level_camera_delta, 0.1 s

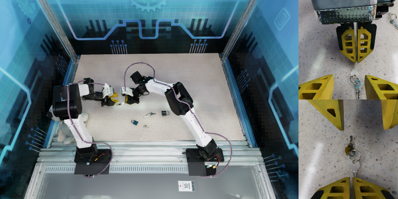R -154 929 527, -69 70 -20, -19 9 98, 0. L -215 891 530, 85 50 16, 20 -2 -98, 34. Camera 946, -1 86 51, 100 1 0

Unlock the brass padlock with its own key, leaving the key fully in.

R496470504504500505500 L500500500500500500501
